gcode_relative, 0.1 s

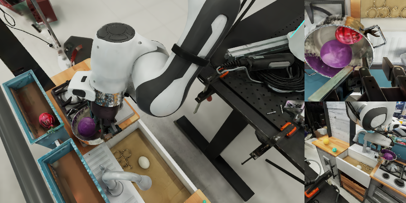R 735 -169 232, 33 1 -95, -7 100 -1, 30. Camera 741 117 815, -29 -42 -86, -83 56 0

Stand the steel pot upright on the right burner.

G91 G1 X0.3 Y0.2 Z-0.1 A0.0 B0.0 C0.0 S30.4
